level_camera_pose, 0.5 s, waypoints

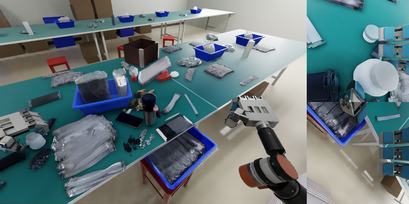R 387 490 433, 5 99 15, -67 14 -73, 41, tips -99 -62 138, -102 -116 138, -77 -133 135, -51 -149 132. L -625 600 390, -31 94 14, 21 -8 97, 47, tips -100 58 140, -110 133 142, -73 131 134, -44 142 127. Base. Head 0 41. Camera 652, 0 66 75, 100 -1 0
R597622358505599515433514427041t500500500i500500500m500500500r500500500 L344650347469594514521492597047t500500500i500500500m500500500r500500500 B500500500 E500500

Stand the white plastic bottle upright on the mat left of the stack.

R597622358505599515433514427043t500499500i501502499m501502499 L344648347469594514521492597047i500501500r499501501
